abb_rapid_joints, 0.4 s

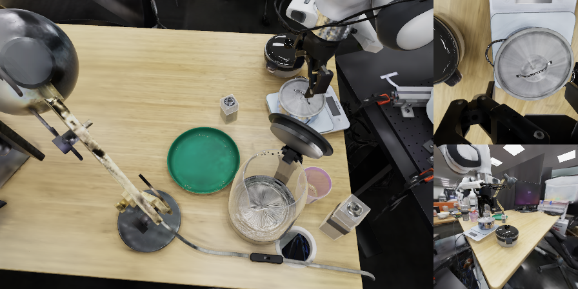R joints -2 -6 -17 -149 2 148 -17, 434 -142 130, 9 0 -100, 9 100 1, 89. Camera 777 280 772, -13 -44 -89, -96 29 0
MoveAbsJ [-2.0,-5.9,-17.1,-148.9,1.8,147.5,-17.5], vmax, fine, tool0;
g_MoveTo 88.8;

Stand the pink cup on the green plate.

MoveAbsJ [-1.0,-11.0,-9.3,-155.2,-3.7,153.2,3.4], vmax, fine, tool0;
g_MoveTo 88.3;
